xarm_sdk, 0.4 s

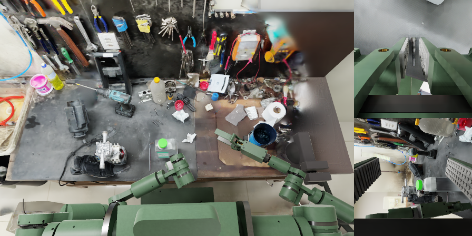R 377 -180 302, 54 81 -21, 0 -26 -97, 85. L 279 4 25, 5 2 -100, 37 -93 -1, 15. Camera 69 -7 1296, 36 0 -93, -2 -100 -1
right.set_servo_cartesian([377.4, -179.6, 302.0, -102.5, -8.3, -32.0])
right.set_gripper_position(847)
left.set_servo_cartesian([279.1, 4.4, 24.8, -179.7, -3.0, 21.9])
left.set_gripper_position(150)

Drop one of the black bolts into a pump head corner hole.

right.set_servo_cartesian([377.3, -179.7, 301.7, -102.6, -8.3, -32.1])
right.set_gripper_position(850)
left.set_servo_cartesian([282.8, 6.1, 24.0, -179.6, -3.0, 21.9])
left.set_gripper_position(146)
